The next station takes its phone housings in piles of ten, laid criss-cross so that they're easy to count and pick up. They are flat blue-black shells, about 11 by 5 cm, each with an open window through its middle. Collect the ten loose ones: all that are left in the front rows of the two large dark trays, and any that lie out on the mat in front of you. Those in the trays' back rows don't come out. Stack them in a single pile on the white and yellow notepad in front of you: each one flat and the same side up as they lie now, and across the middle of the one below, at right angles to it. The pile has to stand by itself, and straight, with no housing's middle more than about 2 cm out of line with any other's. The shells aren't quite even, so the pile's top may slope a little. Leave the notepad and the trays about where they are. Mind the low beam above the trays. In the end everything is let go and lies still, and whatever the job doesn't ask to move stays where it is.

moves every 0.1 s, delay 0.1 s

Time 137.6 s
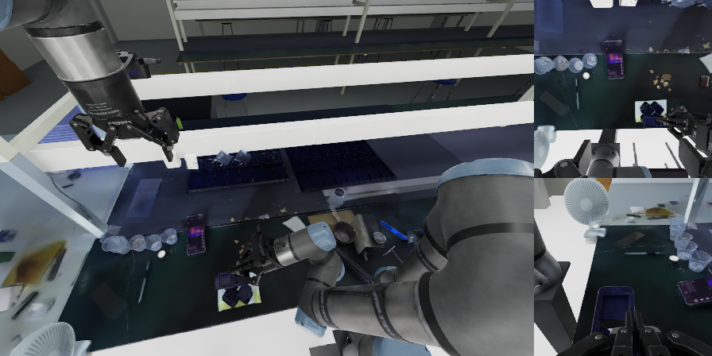C547 R468666300416553487484500599005 L437572323500600500599500516087

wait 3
R499505500500491500494
R497510499500483500494
R496515499499476500494
R496517499499471500494
R496518499499468500494
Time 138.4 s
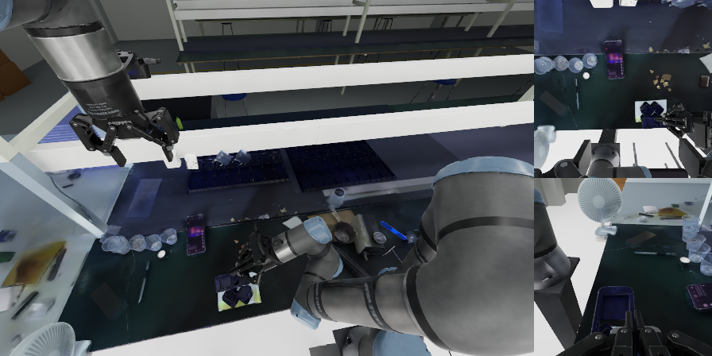C547 R468669299419553474469500595005 L437572323500600500599500516087

R496518498499467500494
R496518498499466500494
R496518497499466501494
R496518497499466501494
R497518497499466501494
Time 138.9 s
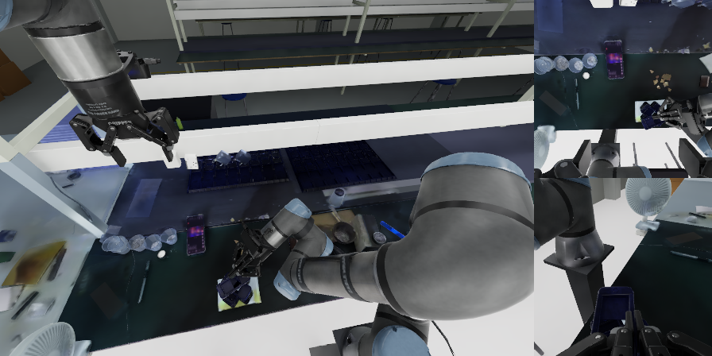C547 R466675298434554448438500578005 L437572323500600500599500516087

R497518496499466501494
R498518496499467500494
R499514497499475500494
R499513498499483500494
R500513498499490500494
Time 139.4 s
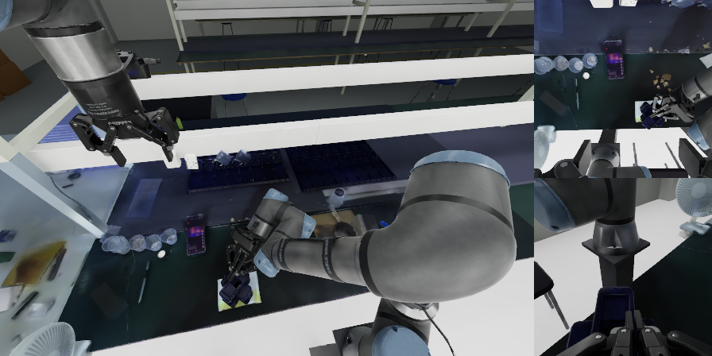C547 R466680298454553429416500555005 L437572323500600500599500516087

R500510499499495500494
R500510499
R500509500
R500508500500499500515
R500507500500500500515
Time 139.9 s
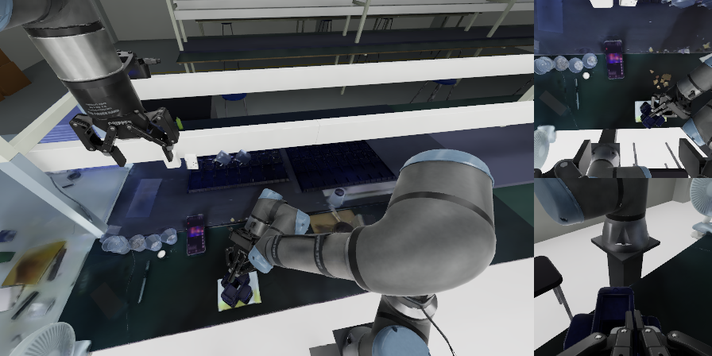C547 R466683297457553427414500551005 L437572323500600500599500516087

R499505500500500500515
R500504500500500500515
R500502500500500499509
R500499500
R500494500
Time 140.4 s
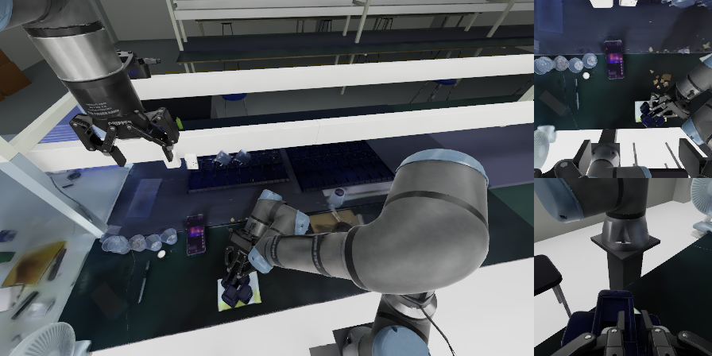C547 R466683297457553427414500551020 L437572323500600500599500516087

R500489500
R500485500
R500483500
R500483501
R500483501
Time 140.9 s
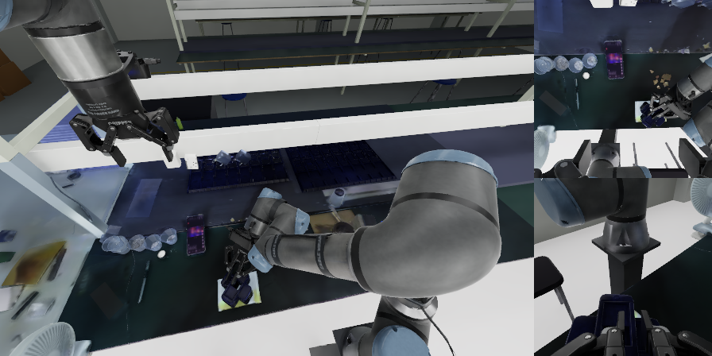C547 R466680297457553427414501551020 L437572323500600500599500516087

R500487501
R500491501
R500494501
R499497501
hold
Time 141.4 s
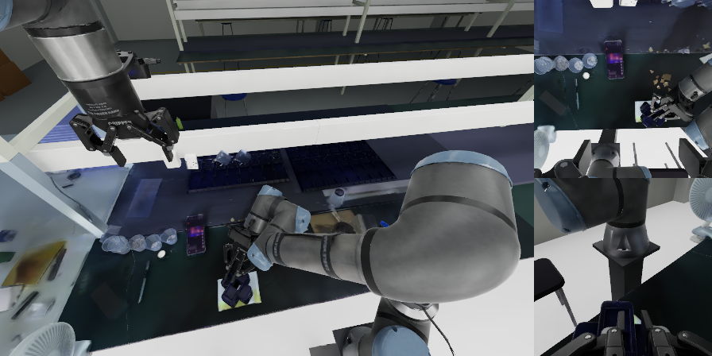C547 R466677297457553427414501551020 L437572323500600500599500516087

hold
hold
R503498501501501500500
R509492505502504497500
R520483510504509494500
R533472516506515489500
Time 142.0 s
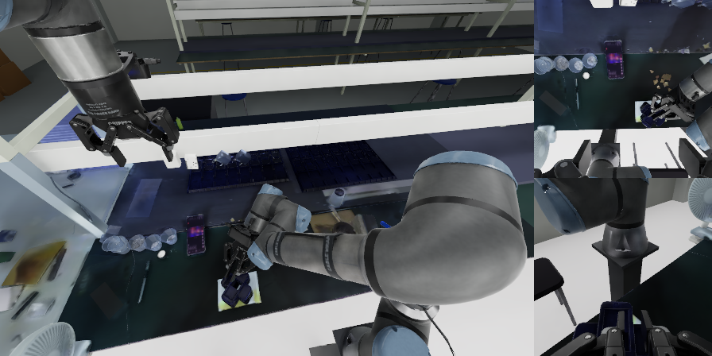C547 R467675298456554428415501552020 L437572323500600500599500516087

R547463522509521486500
R560456526510528483500
R572452529512535481500
R581451530512541481500
R588453530512546482500
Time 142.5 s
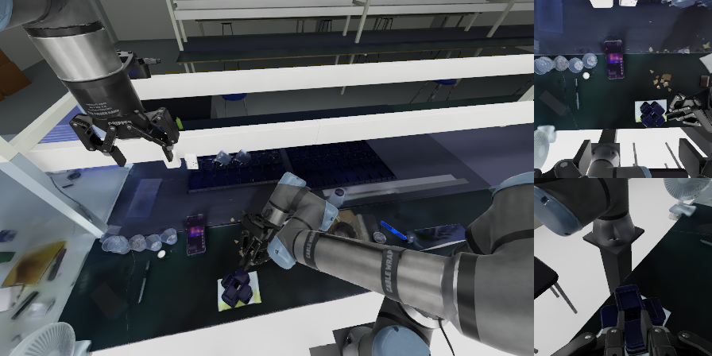C547 R483663306450569448432507573020 L437572323500600500599500516087

R591457528511549485500
R591462526510549488500
R586468522509548491500
R578474518507544494500
R565481514506537496500
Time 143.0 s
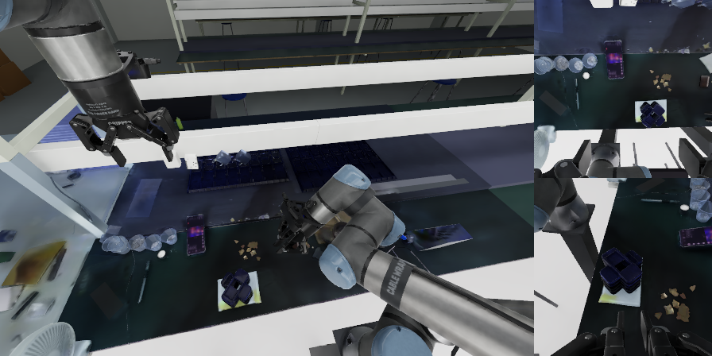C547 R509650314443580484477503597020 L437572323500600500599500516087

R549487510504528498500
R532493506502519499500
R519497503501511499500
R510499501500506499500
R505501501
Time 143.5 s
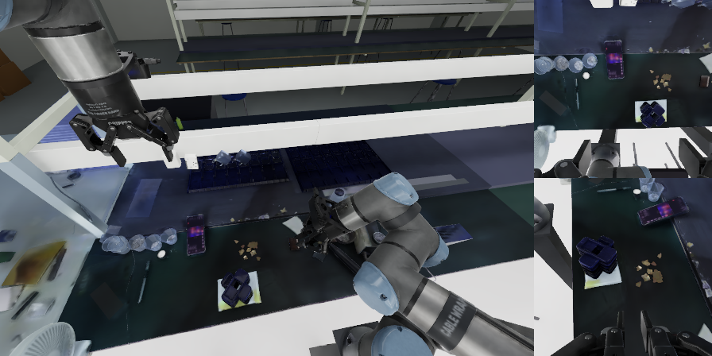C547 R521646317442582500500500600020 L437572323500600500599500516087

R502502500
R501502500
hold
hold
hold
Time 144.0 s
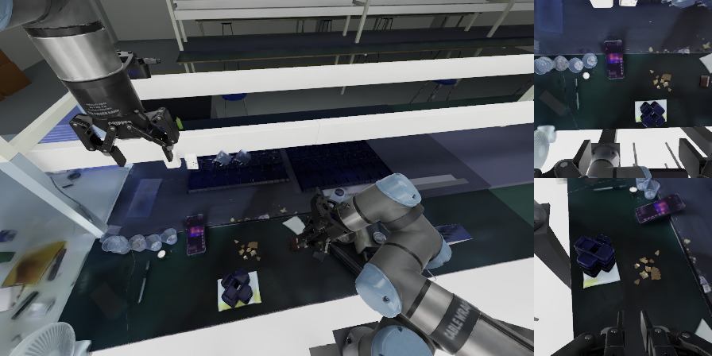C547 R521647317443582501502500600020 L437572323500600500599500516087

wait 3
R499500500500499500540
R499500500500500500540
R499500500500500501540
R500499500500500501540
R500499500500500501540
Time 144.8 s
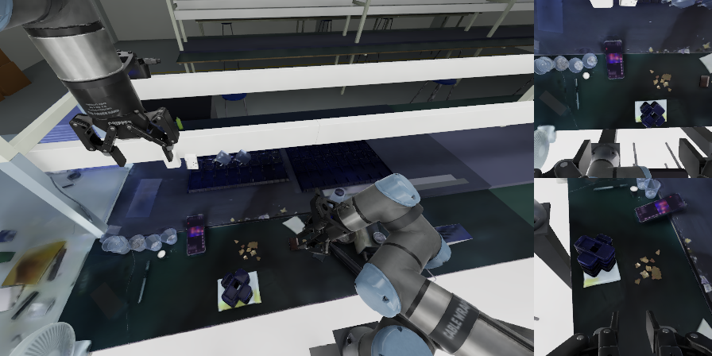C547 R521647317443582500501500600047 L437572323500600500599500516087

R500500500500500500540
R500500500501500500527
R500500500501500500527
R500500500500500500520
R500500500500500500506
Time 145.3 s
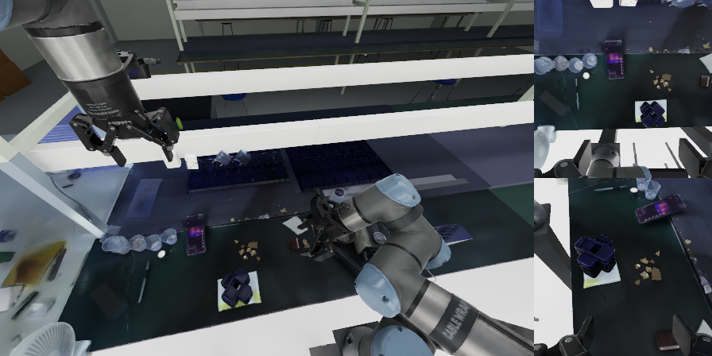C547 R521647317443582501501500600087 L437572323500600500599500516087

hold
hold
hold
hold
hold
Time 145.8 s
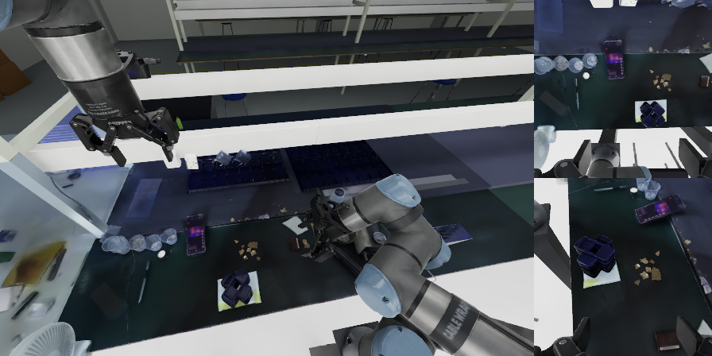C547 R521647317442582501501500600087 L437572323500600500599500516087

hold
hold
hold
hold
hold
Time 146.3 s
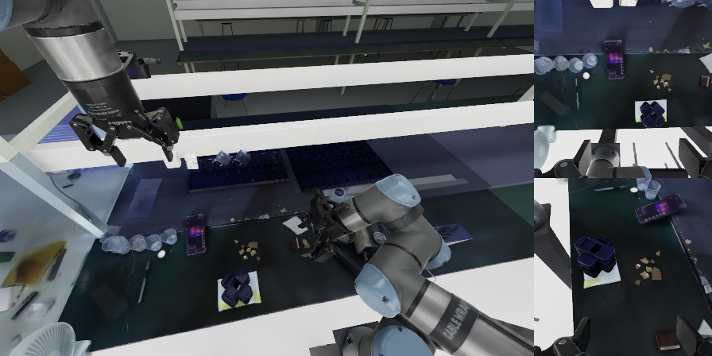C547 R521647317443582500501500600087 L437572323500600500599500516087

hold
hold
hold
hold
hold
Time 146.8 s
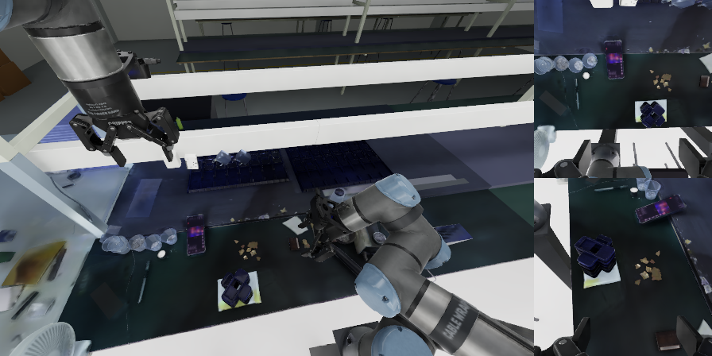C547 R521647317443582500501500600087 L437572323500600500599500516087

done
